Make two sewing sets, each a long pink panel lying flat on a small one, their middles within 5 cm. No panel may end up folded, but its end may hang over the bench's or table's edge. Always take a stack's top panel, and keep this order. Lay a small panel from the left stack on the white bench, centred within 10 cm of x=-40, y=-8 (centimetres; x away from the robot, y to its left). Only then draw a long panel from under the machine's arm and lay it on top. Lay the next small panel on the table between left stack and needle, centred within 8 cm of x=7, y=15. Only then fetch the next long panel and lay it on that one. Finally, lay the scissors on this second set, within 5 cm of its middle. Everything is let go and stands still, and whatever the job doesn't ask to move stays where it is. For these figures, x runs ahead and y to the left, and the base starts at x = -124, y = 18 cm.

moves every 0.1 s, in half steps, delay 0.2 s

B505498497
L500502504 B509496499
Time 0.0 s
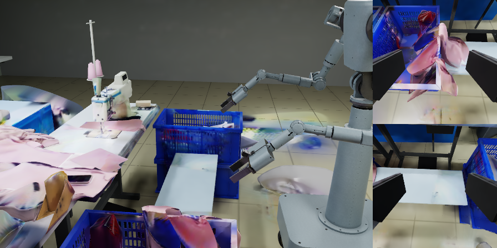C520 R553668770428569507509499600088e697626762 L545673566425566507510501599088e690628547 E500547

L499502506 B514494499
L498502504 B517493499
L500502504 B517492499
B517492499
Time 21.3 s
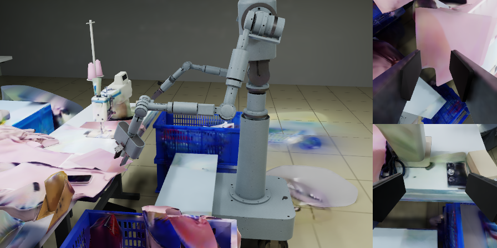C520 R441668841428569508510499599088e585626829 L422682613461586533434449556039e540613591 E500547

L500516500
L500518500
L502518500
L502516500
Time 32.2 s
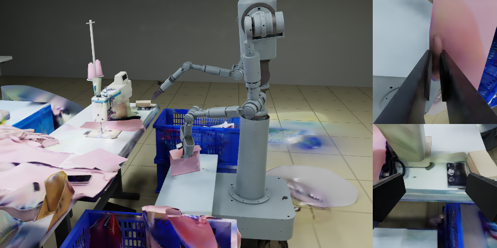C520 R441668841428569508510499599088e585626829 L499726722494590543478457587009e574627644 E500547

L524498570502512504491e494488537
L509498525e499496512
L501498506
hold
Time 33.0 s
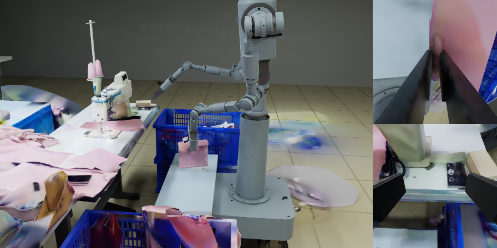C520 R441668841428569508510499599088e585626829 L506726744496588547492453588009e573624656 E500547

L499528476494498503491e501502494
L496590414483496508491e504506479
L504648348473494513491e506510465
L520664316470496516491e509512457
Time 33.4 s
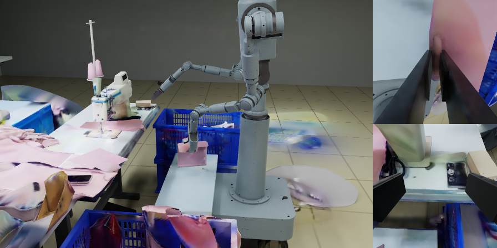C520 R441668841428569508510499599088e585626829 L505731740493589544492455589009e573624655 E500547

L535634339475502513492e508508463
L535586393485504506492e503506475
L517534458494502501492e499502490
L503506492
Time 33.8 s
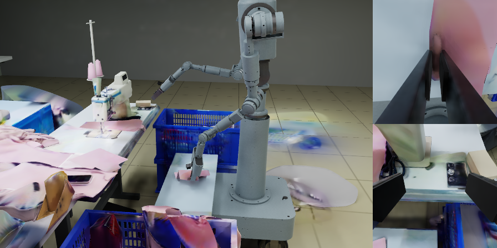C520 R441668841428569508510499599088e585626829 L509760707484595526494472596009e574626648 E500547

hold
hold
hold
hold
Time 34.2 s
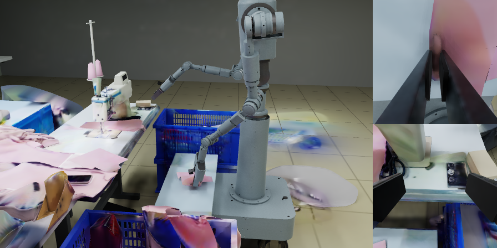C520 R441668841428569508510499599088e585626829 L511764702484596524495475597009e574626647 E500547

R500500500500500500460 L500504498498500500492
R500500500500500500460 L500508496496498502492
R500500500500500500469 L499508494494498503492
R500500500500500500488 L501508494e486504486
R500500500500500500495 L500506496496500502492e483506478
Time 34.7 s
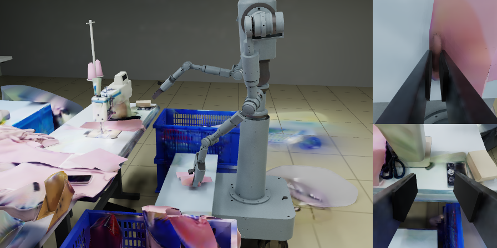C520 R441668841428569508510499599049e585626829 L511764702482596523495476597009e574626647 E500547

L499508494497502504492
L501508494496502502492
L501506494
L500506496496500500492
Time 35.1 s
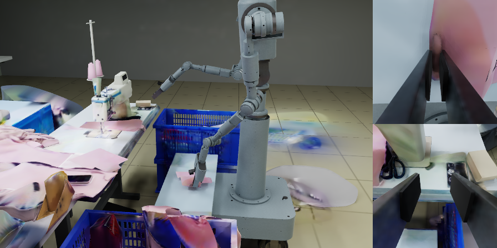C520 R441668841428569508510499599042e585626829 L511766702481596520495479598009e572626646 E500547

L502506496e483502490
L500506496496500502492e482502484
L500506498
L501508494496500502492
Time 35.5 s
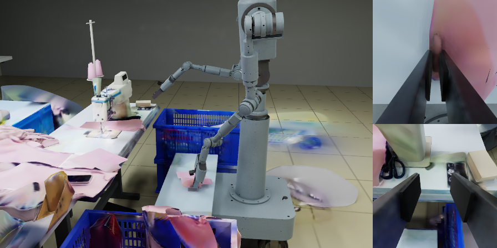C520 R441668841428569508510499599042e585626829 L510766702479596518495480598009e570626646 E500547

L500506496
L500506496496500500492
L500502498e487502492
Le492502487
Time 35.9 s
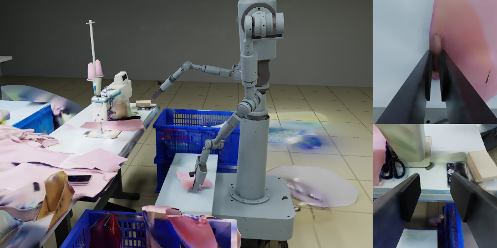C520 R441668841428569508510499599042e585626829 L511769699478597515495484599009e568626645 E500547

hold
hold
hold
hold
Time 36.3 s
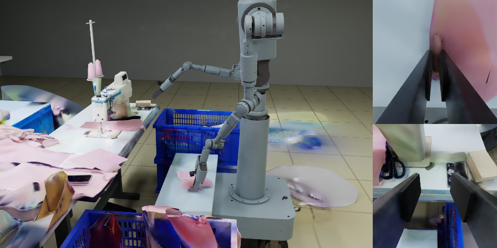C520 R441668841428569508510499599042e585626829 L511768701479597515495483598008e567626645 E500547

hold
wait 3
L498500500502500500532
L500500500500500500532
L500500500500500500519
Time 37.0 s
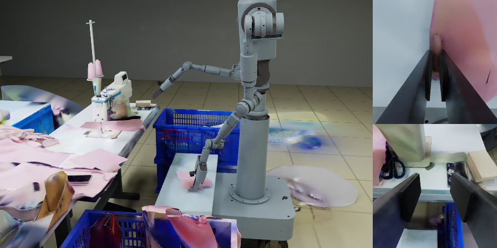C520 R441668841428569508510499599042e585626829 L511768701479597515495483598014e567626645 E500547

hold
hold
hold
L503482488
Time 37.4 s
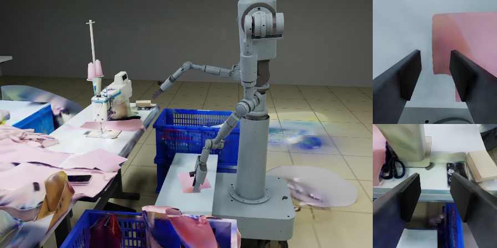C520 R441668841428569508510499599042e585626829 L511768700479597515494483598040e567627644 E500547

L503464475
L477444460504494502500
L461432442506488501500
L450434434508486501500e515504406
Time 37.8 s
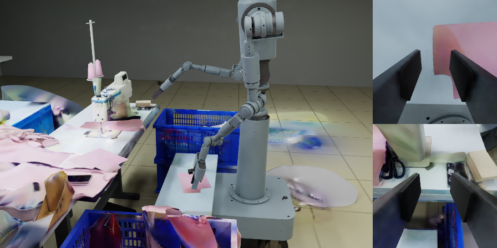C520 R441668841428569508511499599042e585626829 L509762697478596516494482598040e572628638 E500547

L440438435510484501500e495500412
L433438430510484501500
L432438434510482499500
L431438432510482499500
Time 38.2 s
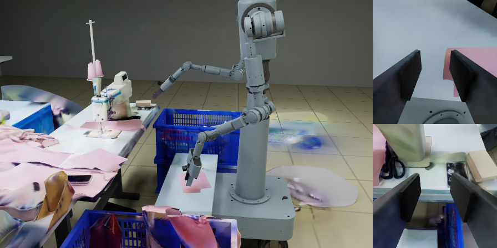C520 R441668841428569508510499599042e585626829 L498748684476595519483476596040e575629621 E500547

L432438434510484501500
L429438432510484501500
L430438434510482501500
L432438434508482501500
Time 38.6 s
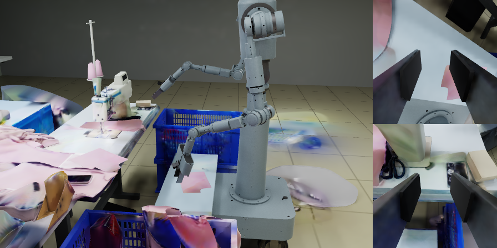C520 R441668841428569508510499599042e585626829 L483734668474594524469468590040e572627606 E500547

L432436434510484501500
L430436434510484501500
L432438434508482499500e476486467
L430436434510482501500e474486469
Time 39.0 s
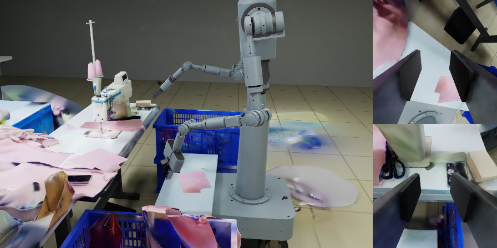C520 R441668841428569508510499599042e585626829 L471722656471592527460463583040e568624597 E500547

L430438436510484501500
L426438438508484499500
L423436443508486501500
L419436445508486501500
